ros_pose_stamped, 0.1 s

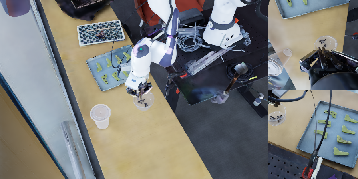R 534 162 84, 0 2 -100, -99 11 0, 11. Camera 849 869 1241, -22 -54 -82, -93 38 0
pose: {position: {x: 0.5335, y: 0.1617, z: 0.0838}, orientation: {x: -0.666, y: 0.746, z: 0.006, w: 0.005}}
gripper: {position: 0.0115}

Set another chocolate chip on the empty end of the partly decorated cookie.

pose: {position: {x: 0.5196, y: 0.1810, z: 0.0815}, orientation: {x: -0.682, y: 0.731, z: 0.002, w: -0.003}}
gripper: {position: 0.0119}
